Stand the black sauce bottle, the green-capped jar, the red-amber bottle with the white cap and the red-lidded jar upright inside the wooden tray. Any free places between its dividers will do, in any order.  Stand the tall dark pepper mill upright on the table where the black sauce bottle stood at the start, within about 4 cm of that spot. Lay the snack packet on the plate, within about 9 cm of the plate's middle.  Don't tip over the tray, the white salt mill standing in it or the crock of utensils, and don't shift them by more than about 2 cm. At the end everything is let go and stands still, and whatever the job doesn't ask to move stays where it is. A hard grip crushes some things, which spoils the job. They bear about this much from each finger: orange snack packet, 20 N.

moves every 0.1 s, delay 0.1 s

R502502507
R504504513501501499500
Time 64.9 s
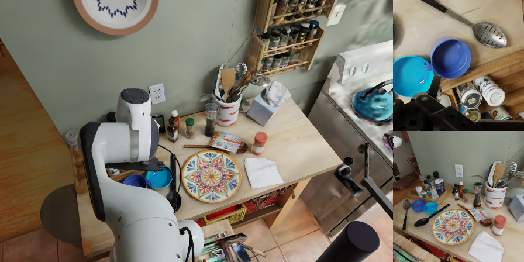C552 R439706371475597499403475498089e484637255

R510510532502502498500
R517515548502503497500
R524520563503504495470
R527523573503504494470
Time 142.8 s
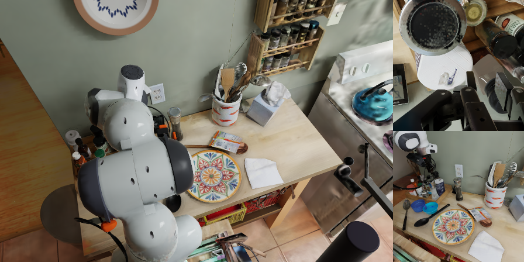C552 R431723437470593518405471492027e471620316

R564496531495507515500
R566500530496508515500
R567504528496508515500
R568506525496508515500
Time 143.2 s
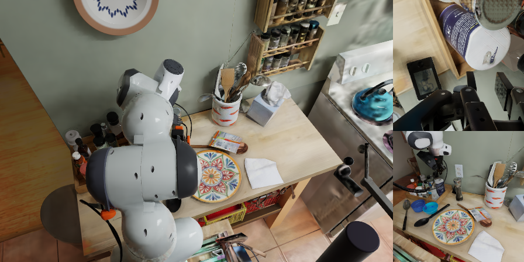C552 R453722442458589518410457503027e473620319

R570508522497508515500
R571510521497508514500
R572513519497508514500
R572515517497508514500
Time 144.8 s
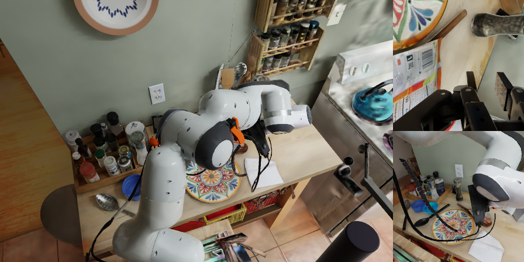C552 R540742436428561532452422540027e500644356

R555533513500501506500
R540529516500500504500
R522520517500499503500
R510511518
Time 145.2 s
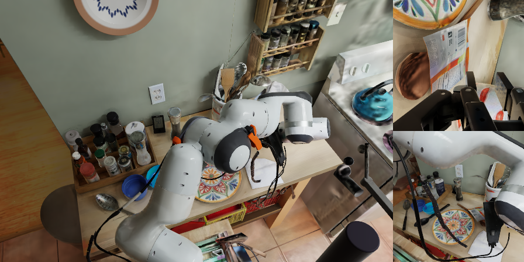C552 R554750435426558534457420542027e511655360

R504505517
R502502515
R502502512
R502503511
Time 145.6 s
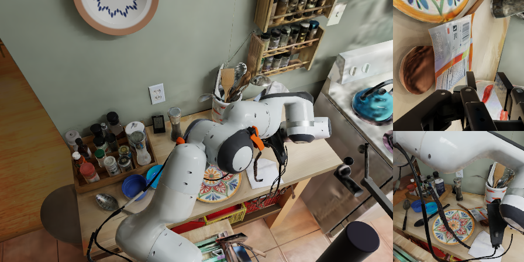C552 R555750437426558534457420542027e513659361

R502504509
R502504506
R502503503
hold
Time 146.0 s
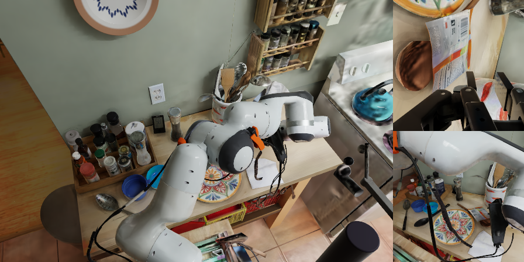C552 R555752440425557533457420541027e514661362

R501498499
R500497499
R500498499
R499498499
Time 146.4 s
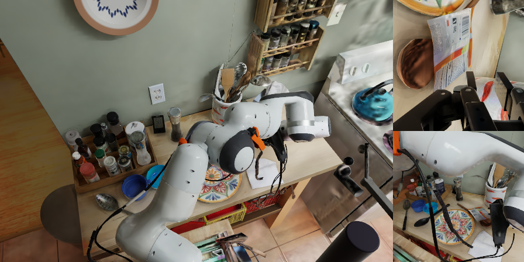C552 R556752440425557533457420541027e514662363

R499499499
R499499499
R499499499
R499499499
R499499499
R500505497
R501511496
R503525493
R505539490499501500500
R504548490
R502554493
R496545500
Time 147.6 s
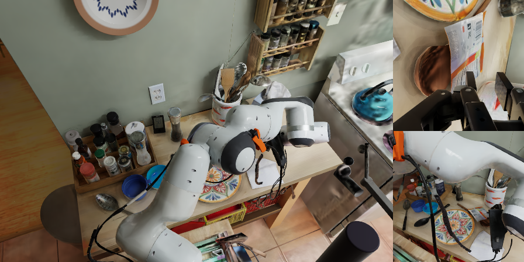C552 R556761436424556532459420544027e515665364

R491535506502501498500
R489524509
R489517510502500497500
R489514509502500497500
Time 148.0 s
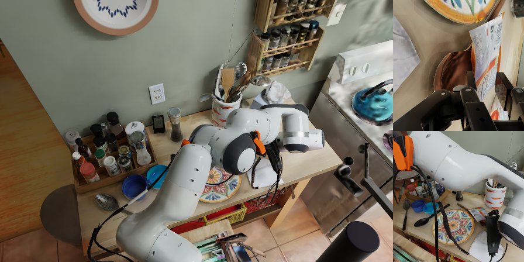C552 R553768437424556533460420544027e516668365

R489514508502500497500
R489515508502500497500
R489515507502501497500
R490515507502501497500
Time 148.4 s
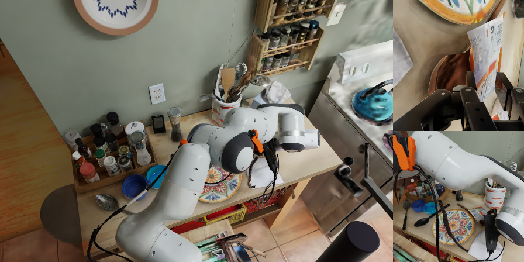C552 R550769439423556532460420544027e515668366

R490514506502501497500
R493512504502500497500
R496510503502500496500
R498508502502500496500
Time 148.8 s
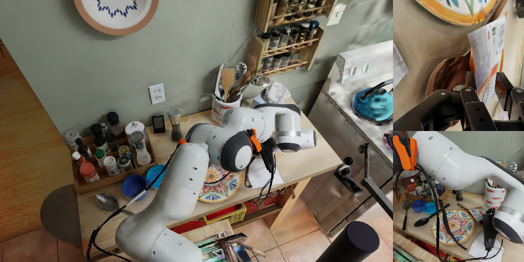C552 R548771440423555532461420545027e514669367

R499508502502501496500
R499507502502501497500
R499507501502500497500
R498505501502500498500
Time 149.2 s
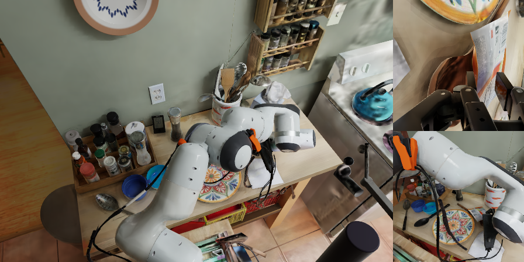C552 R548772440424557533459420544027e513668367

R498502501
hold
hold
hold
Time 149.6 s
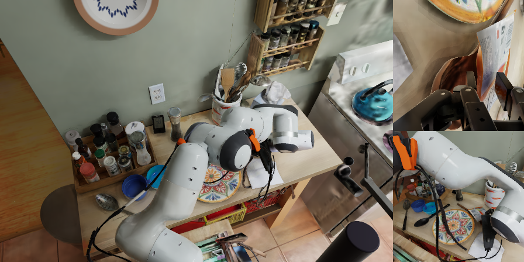C552 R547773440425557533458420543027e513668367

hold
hold
hold
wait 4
R501501500500500500479
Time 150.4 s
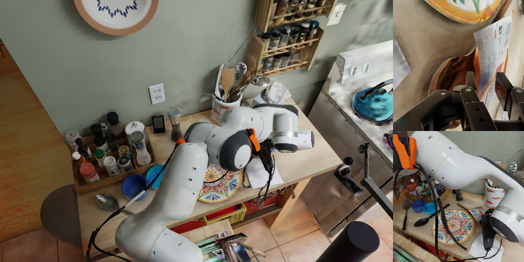C552 R547773440425557533458420543027e513667367

R501501500500500500479
R501501500500500500483
R501501500500500500492
hold
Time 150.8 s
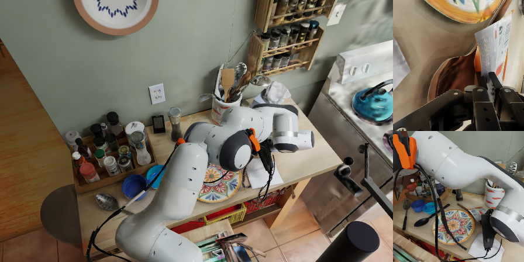C552 R547773440425557533458420543007e513667367

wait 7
R501502500
R501502500
R500498499
R500493498
R499485496
R498476494
R497472493
R496470492
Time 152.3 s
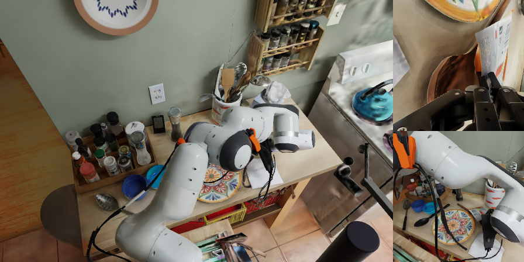C552 R548771441425557534458420543007e513666366

R494476491
R493482490
R492488490497499501500
R492490490497499501500
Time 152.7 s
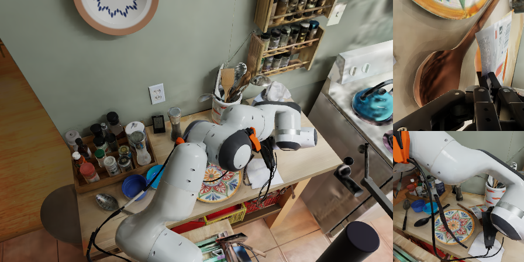C552 R549767441426557536458419542007e512663365

R493491490497498501500
R493491493
R494492495
R496495498
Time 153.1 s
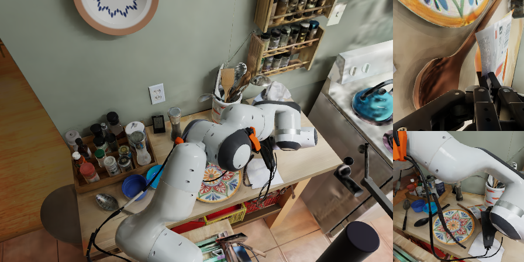C552 R547765439425557534458420543007e511662364

R498498499
hold
hold
R501502500
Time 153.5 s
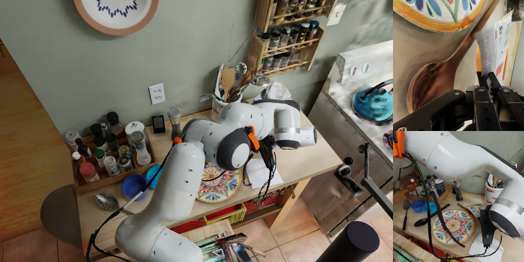C552 R546764438425557533458420543007e511661364

R502502500
R502501501
R501501501
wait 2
R501501501
R501501501
R499501495501500500500
R497500490503500499500
R490500474507500499500
R484499459511500498500
R476495445515501497500
R472491437517502496500
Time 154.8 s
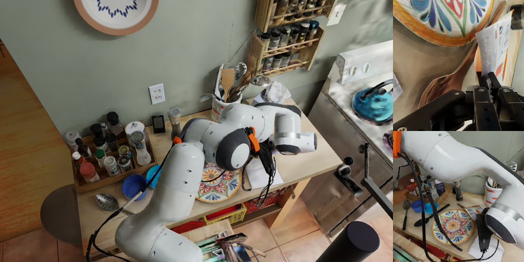C552 R544766429424555535458417538007e510657362

R468490435516503495500
R465491434516503495500
R462497435513502495500
R460503436512502495500
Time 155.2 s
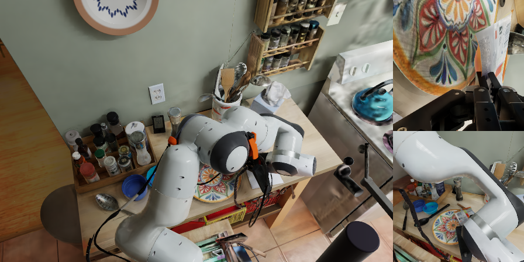C552 R537765411425550543458413526007e507647355

R465512447509502495500
R470517457507502495500
R481517473505501495500
R490515486503501495500
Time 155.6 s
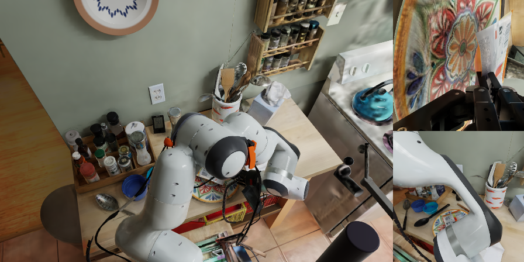C552 R527769396426548547457412521007e505642350

R497510495503501495500
R500508500502501496500
R501507502502502496500
R501508502502502496500
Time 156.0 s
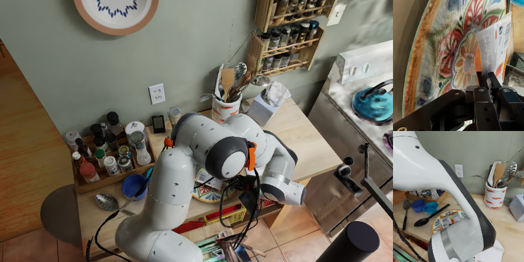C552 R526770395426548547456412521007e505642350

R501508502502502496512
R502507502502502496512
R502507502502502496509
R502506502502502496500
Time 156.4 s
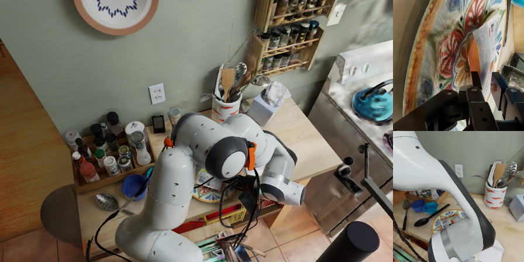C552 R526771395426549547455413520019e506642350

R501505502502502497500
R501502502
hold
R501497501
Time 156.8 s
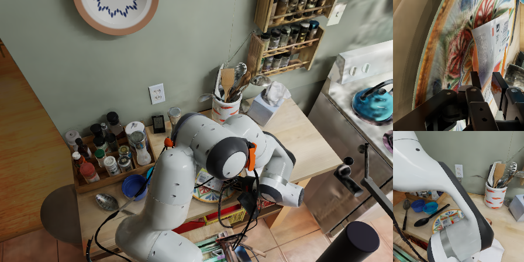C552 R526773395428550548454414520019e506642350

R500497501
R500497501
R499498501
hold
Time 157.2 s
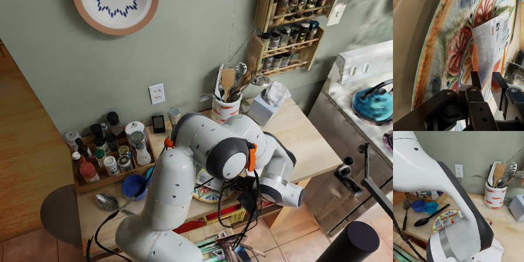C552 R526772395428550549453414520019e506642350

hold
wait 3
R505497496
R510495493
R518486488
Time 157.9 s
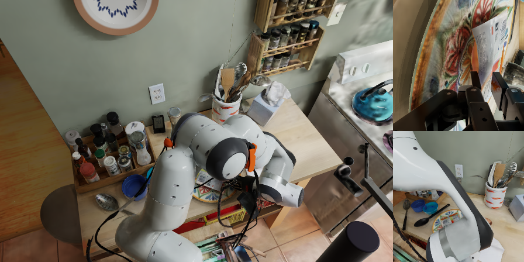C552 R527772395429550549453414520019e506641349

R524478483
R524467482
R521459484499498502500
R513459488499497503500
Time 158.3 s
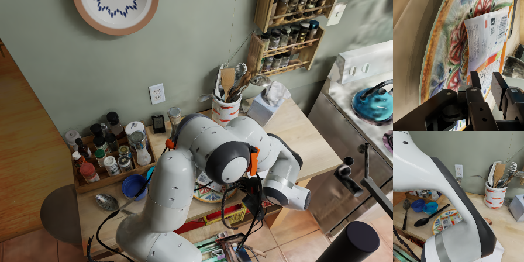C552 R533767392431551551452415520019e506639345

R507462491498497503500
R502474493498497503500
R499484494498497503500
R497491494498497504500
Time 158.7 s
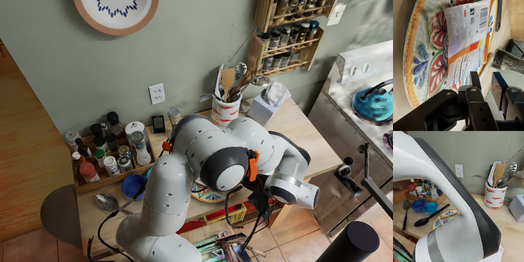C552 R536759391431551552451415519019e504635341

R496495493498497504500
R496496492497497504500
R497496492497497504500
R498497494498497503500
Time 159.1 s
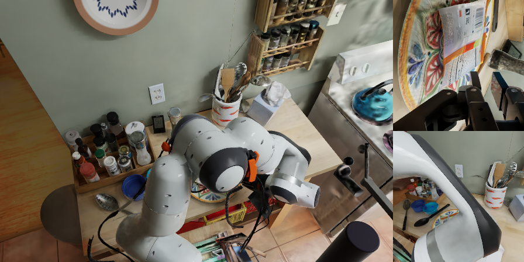C552 R535758390430550550453414519019e504635340

R501498497
R502500500
R502502501
R502503501
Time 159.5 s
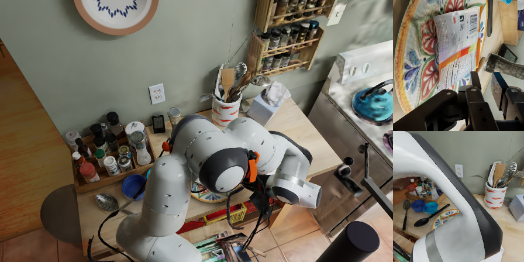C552 R535757389428549549454413519019e504635340

R501503501
R500503500
hold
hold
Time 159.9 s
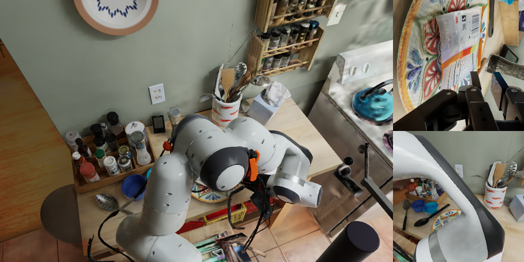C552 R535758389428549548454413520019e505636341

hold
hold
hold
hold
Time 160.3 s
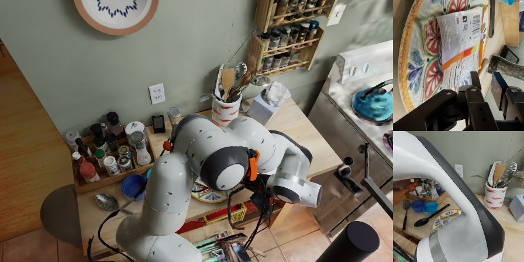C552 R535758389428550548454414520019e505636341

hold
hold
hold
hold
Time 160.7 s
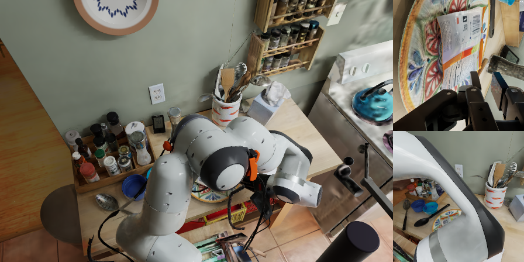C552 R535758389428550548454414520019e505636341

hold
hold
hold
hold
